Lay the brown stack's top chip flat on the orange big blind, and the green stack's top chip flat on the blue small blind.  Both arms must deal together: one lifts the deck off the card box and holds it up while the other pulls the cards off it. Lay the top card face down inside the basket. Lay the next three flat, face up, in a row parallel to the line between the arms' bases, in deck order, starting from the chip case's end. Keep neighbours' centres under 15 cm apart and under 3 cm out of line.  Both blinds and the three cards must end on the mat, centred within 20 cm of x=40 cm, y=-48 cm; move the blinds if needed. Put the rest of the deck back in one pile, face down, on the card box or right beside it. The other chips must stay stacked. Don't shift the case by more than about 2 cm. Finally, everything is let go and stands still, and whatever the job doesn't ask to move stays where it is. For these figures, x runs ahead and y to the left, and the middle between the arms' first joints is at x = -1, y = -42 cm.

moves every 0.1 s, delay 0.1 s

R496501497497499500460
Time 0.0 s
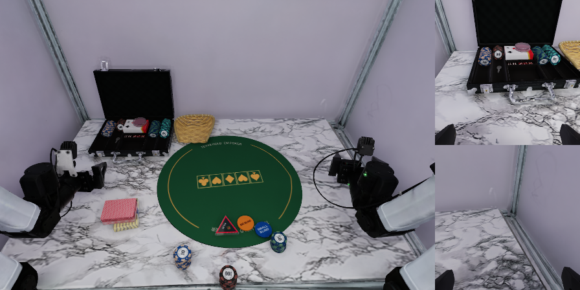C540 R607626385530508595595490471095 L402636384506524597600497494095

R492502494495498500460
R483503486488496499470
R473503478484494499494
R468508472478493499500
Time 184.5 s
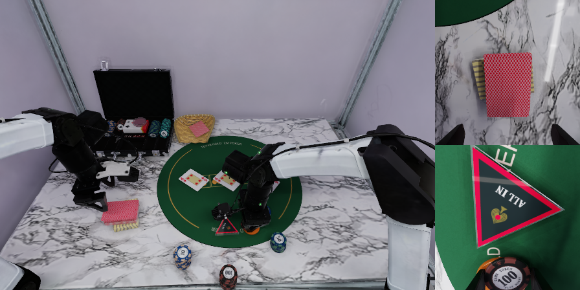C540 R525658344491600498487501599039 L428636351517599501512499401078

R495492505502500504500
R495492505502500504500
R495492505502500503500
R496493504502500503500
R497494502
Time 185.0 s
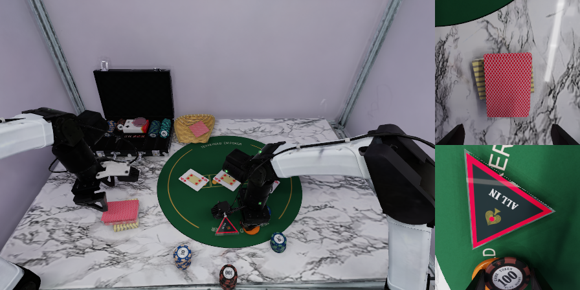C540 R524657345489599500488499599039 L428636351517599501512499401078

R498495501
R499497500
hold
hold
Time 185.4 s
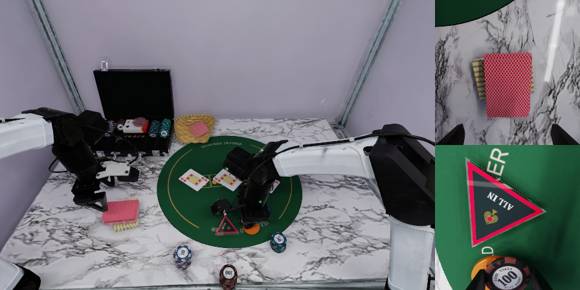C540 R523655345487599501488498599039 L428636351517599501512499401078

hold
R503501498
R506500496
R508500494
R510500493
R510500494
R508501495
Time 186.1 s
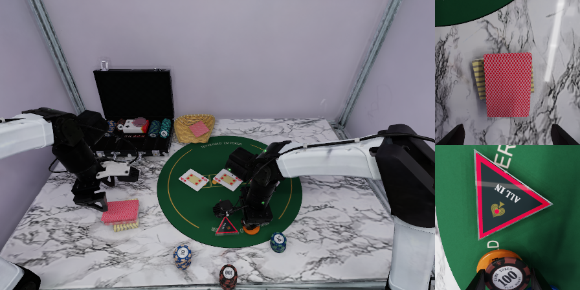C540 R525655344487599501488498599039 L428636351517599501512499401078

R507504496
R505506497
R503506497
R502504498
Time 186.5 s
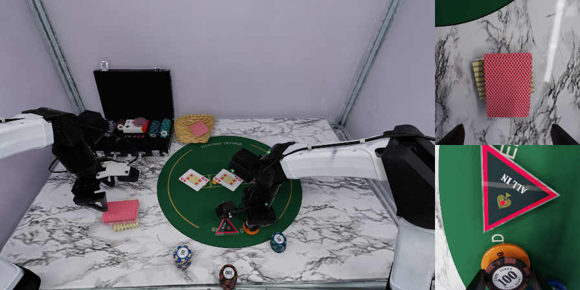C540 R527655343487599501488498599039 L428636351517599501512499401078

R502503499
R502503498
R502503498
R502503498
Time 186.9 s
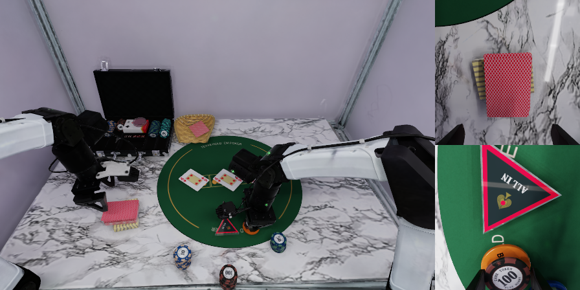C540 R527655343487599501488498599039 L428636351517599501512499401078

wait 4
R500501500
R500503501
R500503501
R500503501
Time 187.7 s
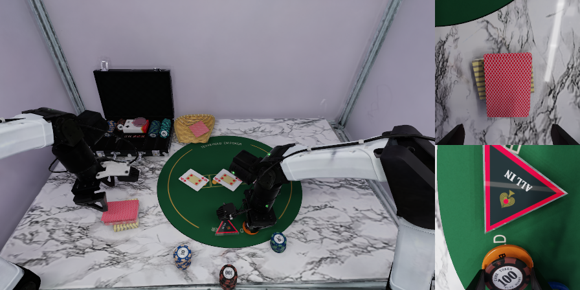C540 R527656343487599501487498599039 L428636351517599501512499401078

R500503500499500499522
R501502500499500499522
R501502500499500499516
R501502500
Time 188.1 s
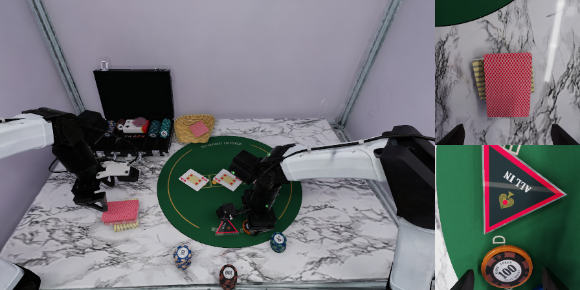C540 R527656343487599501487498599059 L428636351517599501512499401078

R501502500
R500502500
R501503499499500495500
R501505499499500491500
R501506499500500488500
R502506501501501485500
R503504499501501488500
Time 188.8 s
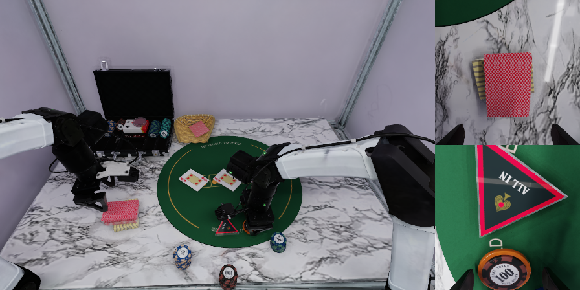C540 R527658343493600499487500599060 L428636351517599501512499401078

R503502499501502491500
R505500500501502494500
R503500501502502496500
R501500501502502497500
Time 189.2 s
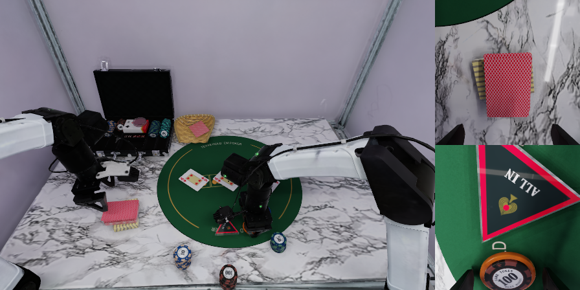C540 R527658343498600498487501599060 L428636351517599501512499401078

R500500502502502497500
R500500501502501497500
hold
hold
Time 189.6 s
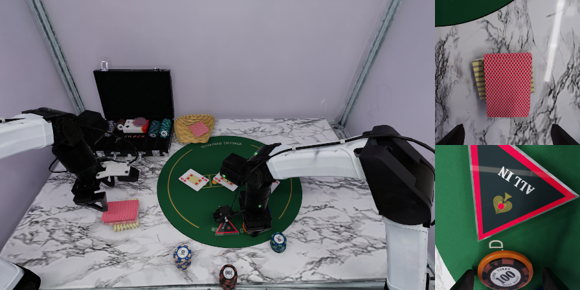C540 R527658343500600500488500599060 L428636351517599501512499401079

hold
hold
hold
hold
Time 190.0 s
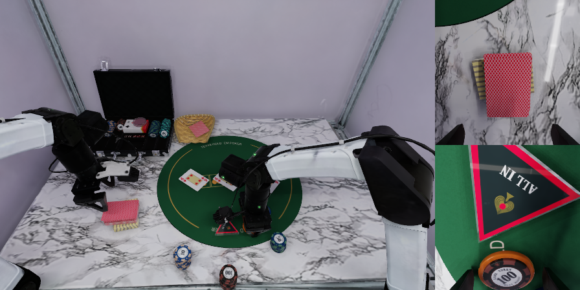C540 R527658343501600501488500599060 L428636351517599501512499401079

R500500500499500501484
R499500500499500501484
R499500500499500501489
hold
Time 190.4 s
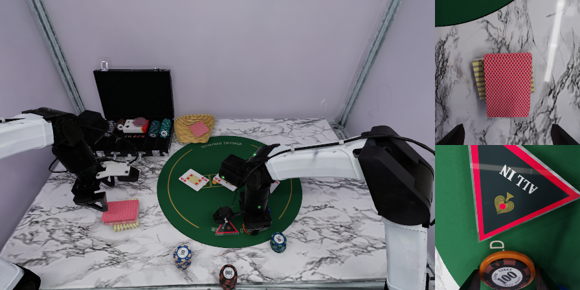C540 R527658343502600501488500599048 L428636351517599501512499401079

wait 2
R500497500500500500507
R499495500
R497490504
R495487508
R492489514
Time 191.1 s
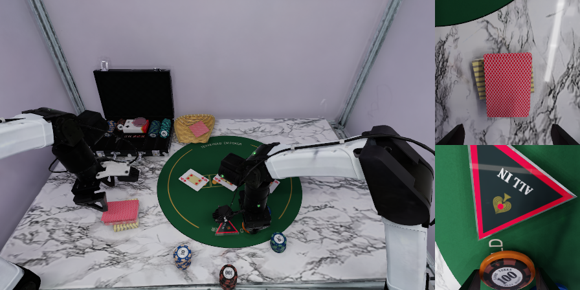C540 R526656344501600501488499599048 L428636351517599501512499401079

R492494515
R495498515
R499500511
R500501508
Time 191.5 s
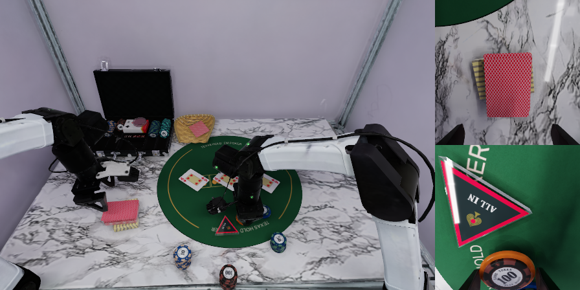C540 R522655349501600501489499599048 L428636351517599501512499401079

R499501507
R498502508
R498503508
R499502507
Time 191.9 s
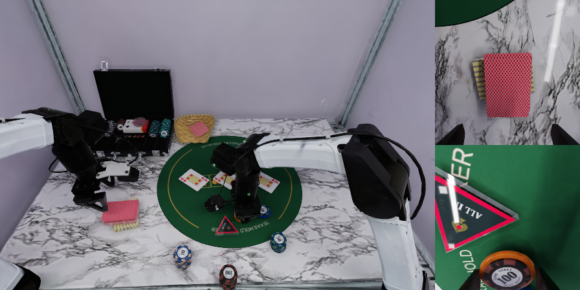C540 R521656351501600501489500599048 L428636351517599501512499401079

R500502505
R501503504
R502502502
R502501502
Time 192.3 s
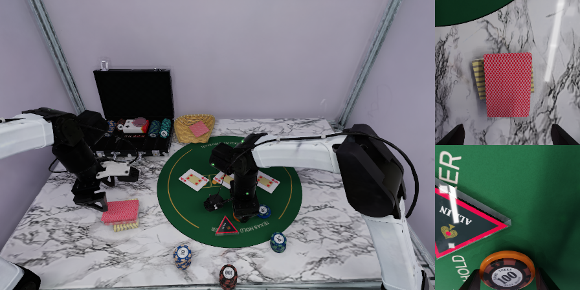C540 R521657352502600500489500599048 L428636351517599501512499401079

R501501502
R501501502
R501501502
R501501502
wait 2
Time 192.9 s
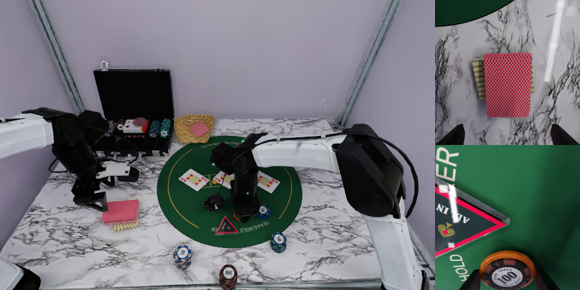C540 R521657352502600500488500599048 L428636351517599501512499401079

hold
hold
R500503499
R501505499
R501505499
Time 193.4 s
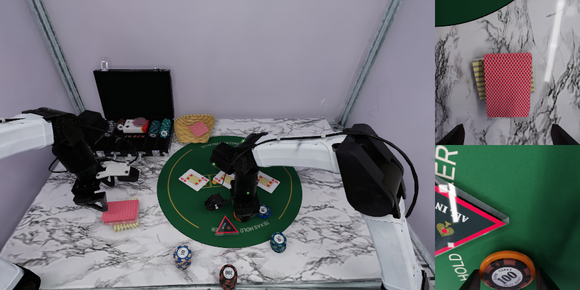C540 R521657353502600500488500599048 L428636351517599501512499401079

R502505498
R503504497499500499514
R503504497499500499514
R503504497499500499511
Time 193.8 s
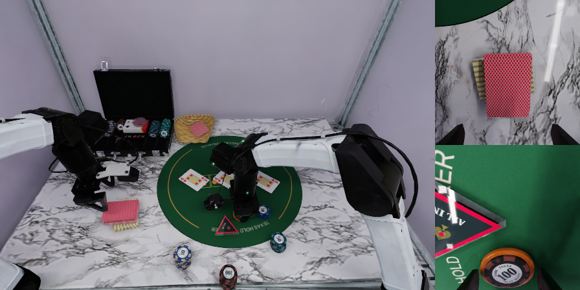C540 R521657353501600501488499599060 L428636351517599501512499401079

R503504497
R503503497
R502502498
R501497499
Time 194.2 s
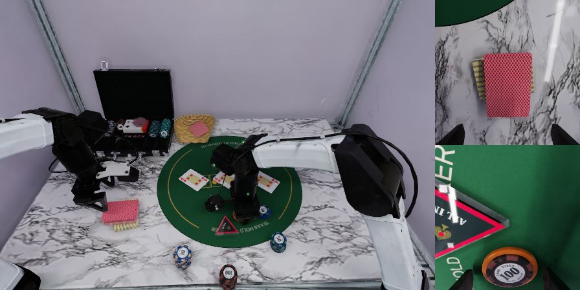C540 R522658352502600500488500599061 L428636351517599501512499401079

R500492499
R500481500
R499470500
R504459502500501502500
R508452503501503503500
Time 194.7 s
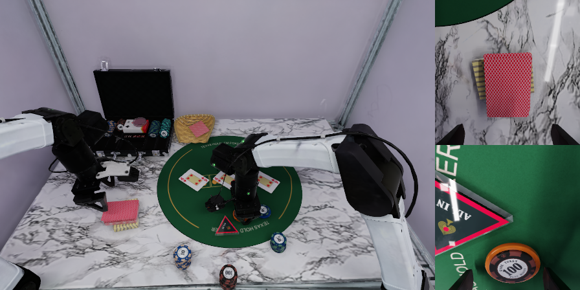C540 R522656352503600499488501599061 L428636351517599501512499401079

R525449504501506506500
R537445505502509509500
R543446505502511511500
R545454503501511510500
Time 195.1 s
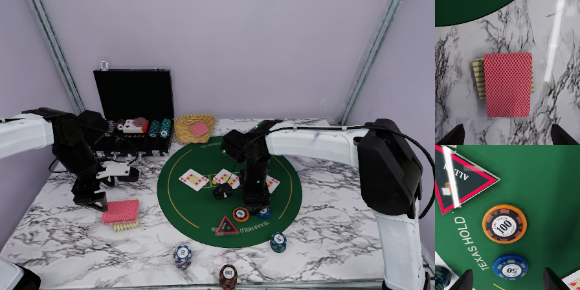C540 R529646355499600500495500600061 L428636351517599501512499401079

R538465500500509509500
R532474498499507508500
R526478496499505507500
R521478496500504507500
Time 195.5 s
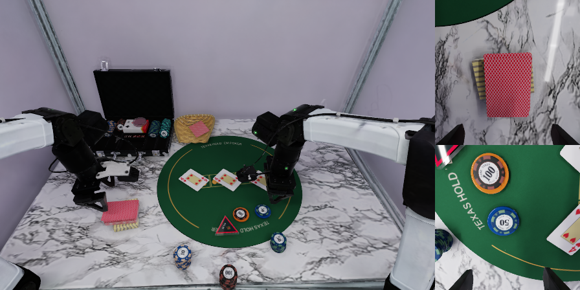C540 R543637357492600501508500600061 L428636351517599501512499401079

R516478496501503506500
R513480496501502505500
R510482496501502505500
R509485495500501504500
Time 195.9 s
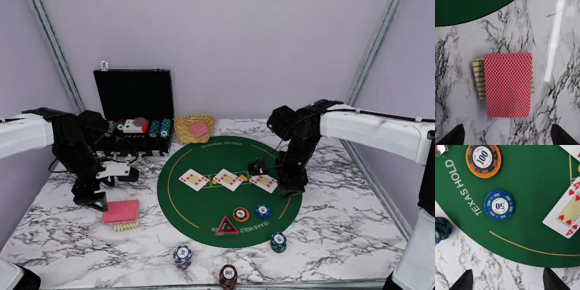C540 R548634358489599502511499599061 L428636351517599501512499401079

R508486495500501504500
R508485495500501504500
R508484495501501504500
R507484495501501504500
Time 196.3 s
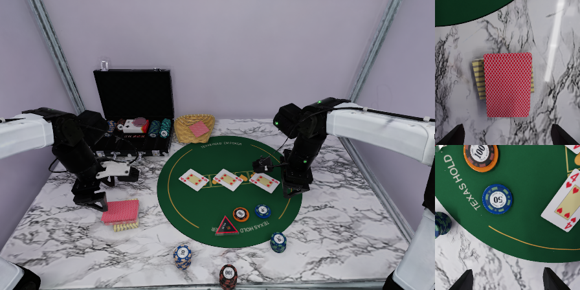C540 R551633358487599502513500599061 L428636351517599501512499401079

R504486495501501504500
R502488495501500503500
R500490494
R500490495
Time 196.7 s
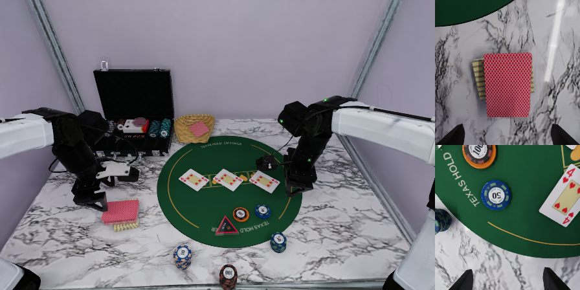C540 R552632358486599502514500599061 L428636351517599501512499401079

R500489495
R500489495
R500490495
R499493497
R499497498
hold
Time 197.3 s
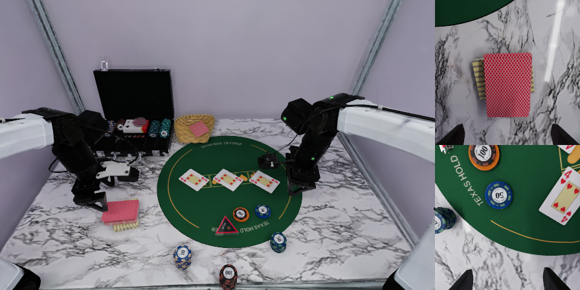C540 R552629357484599503514499599061 L428636351517599501512499401079

hold
R499502501
R499502501
R500502501
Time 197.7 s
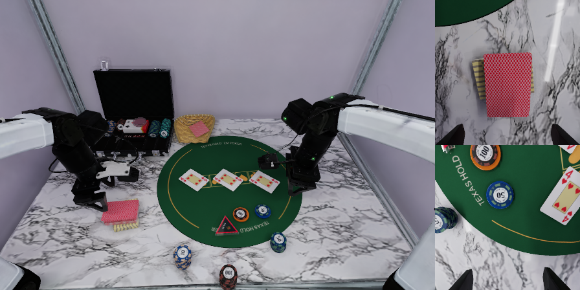C540 R552629356484599503514499599061 L428636351517599501512499401079

R500502501
hold
hold
hold
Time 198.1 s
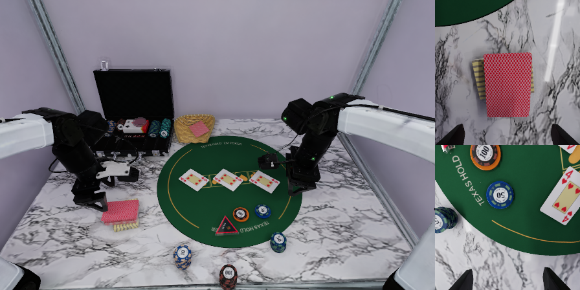C540 R552629356484599503514499599061 L428636351517599501512499401079

hold
hold
hold
hold
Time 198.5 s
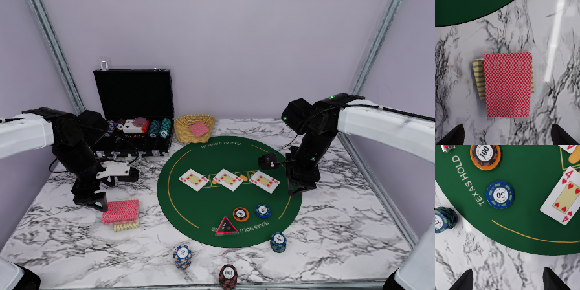C540 R552629356484599503514499599061 L428636351517599501512499401079

done
